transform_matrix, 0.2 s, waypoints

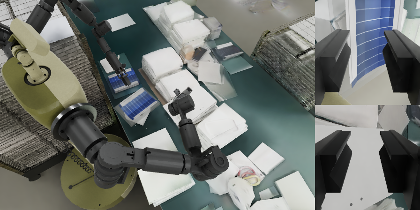R 577 -238 257, 70 32 -64, 71 -20 67, 25. L 389 74 223, -2 -74 -68, -1 -68 74, 30. Camera -12 -624 1235, 36 38 -85, 73 -69 0
right matrix: -0.088 0.713 0.696 0.577 0.926 -0.199 0.320 -0.238 0.366 0.672 -0.643 0.257; gripper: 0.025
left matrix: 1.000 -0.011 -0.022 0.389 -0.024 -0.676 -0.736 0.074 -0.007 0.737 -0.676 0.223; gripper: 0.030

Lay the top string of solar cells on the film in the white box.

right matrix: -0.083 0.711 0.698 0.577 0.925 -0.206 0.319 -0.238 0.371 0.672 -0.641 0.256; gripper: 0.027
left matrix: 1.000 -0.014 -0.020 0.393 -0.024 -0.674 -0.739 0.090 -0.003 0.739 -0.674 0.245; gripper: 0.032
